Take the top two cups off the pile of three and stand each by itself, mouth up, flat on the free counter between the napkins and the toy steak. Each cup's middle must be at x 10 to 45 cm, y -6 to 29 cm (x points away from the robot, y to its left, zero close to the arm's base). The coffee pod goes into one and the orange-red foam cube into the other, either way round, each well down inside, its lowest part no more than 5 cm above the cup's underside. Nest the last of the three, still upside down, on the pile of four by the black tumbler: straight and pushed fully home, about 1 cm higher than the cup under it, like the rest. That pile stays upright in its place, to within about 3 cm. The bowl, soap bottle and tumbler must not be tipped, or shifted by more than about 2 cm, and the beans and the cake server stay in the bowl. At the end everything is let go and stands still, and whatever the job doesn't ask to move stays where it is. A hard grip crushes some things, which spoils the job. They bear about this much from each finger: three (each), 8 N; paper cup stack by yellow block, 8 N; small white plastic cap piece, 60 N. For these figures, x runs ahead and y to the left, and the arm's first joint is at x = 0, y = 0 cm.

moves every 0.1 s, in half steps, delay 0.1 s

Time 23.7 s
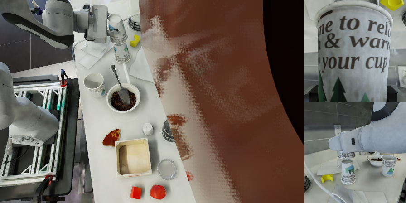C562 R469653428598517506494500600068e383558351

R503504503
R503504503
R503504503
R503504503
R503504503
R503504503
R503504503
R496504498484498500500
R491504492470496499500
R472502474429492497500
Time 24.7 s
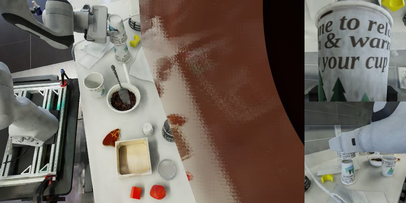C562 R469653428598517506493503600068e383558351

R454502458397490496500
R438500443367486495500
R426492432350484494500
R422492427340480494500
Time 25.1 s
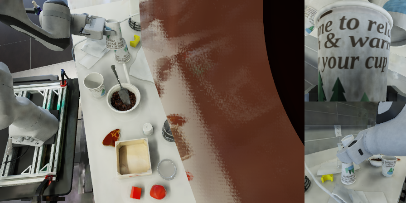C562 R464656424598521502488550585068e380558350

R421494423333480495500
R421504420328478499500
R423514419324478500500
R424530420322478504500
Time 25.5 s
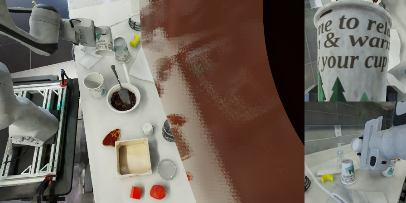C562 R454659415597522495479595524068e371557348

R427544423319478507500
R432568426322478510500
R437588433324478513500
R446620446334480518500
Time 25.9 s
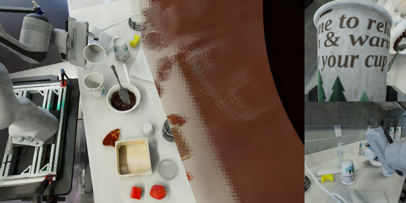C562 R444666405597520488477578442068e370558349

R455644460345484522500
R471652478381490520500
R482654494411492518500
R494628508447496511500
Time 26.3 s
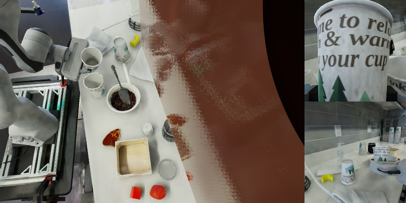C562 R438683396597518482479518404068e391562360

R498600513470498505500
R493566516484498500500
R488540520492496497500
R484522521496496493500
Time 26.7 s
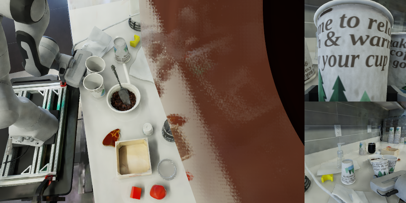C562 R436697396595521479478501402068e410574372

R483514520499496493500
R489508515499496493500
R495504510501498492500
R500502506502500493500
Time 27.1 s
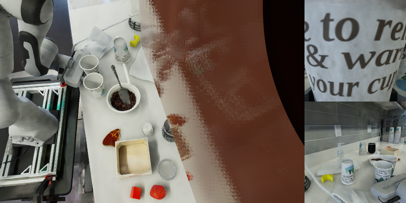C562 R434700398596521480480498402068e412578376

R504500505502500493500
R503498503502500493509
R503498503502500493509
R501498504502500493507
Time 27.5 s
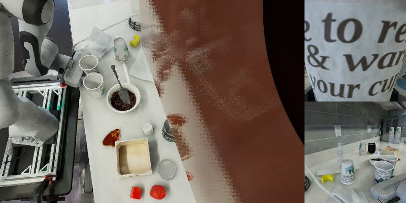C562 R434700398596520480480498402074e412579376

hold
hold
hold
hold
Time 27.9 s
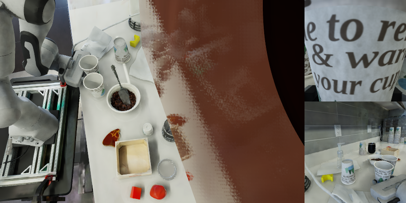C562 R434700399596518480480500402077e412580378

hold
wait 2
R483494501
R465490506
R431478514503500500500
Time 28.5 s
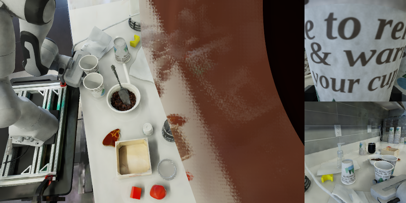C562 R433700398596518479479499402077e412580378

R402466523504498502500
R413436527518504509500
R437410525530510517500
R486370520550524525500
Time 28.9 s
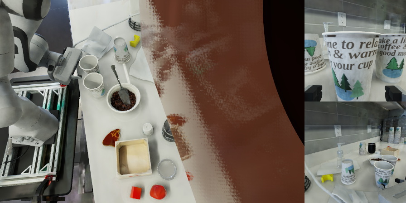C562 R420697401595522478477502403077e406577377

R526338515566536531500
R564326511577548532500e101396244
R588316511588556530500e125442263
R614310529604570524500e197470301
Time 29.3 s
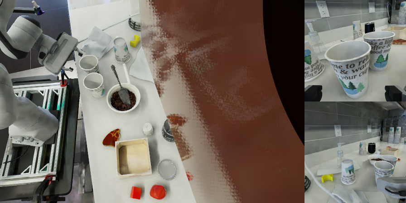C562 R416687403582546465454515412077e387562360

R635302551616580519500e278490335
R644320564618586515500
R630368557603586520500
R614440547586588527488
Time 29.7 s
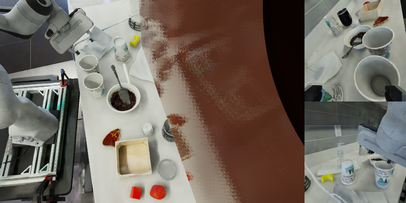C562 R431667409560571463422540451077e361557342

R614490547575590536488
R619522556569596538500
R625540567566602541507
R620564576558598540500
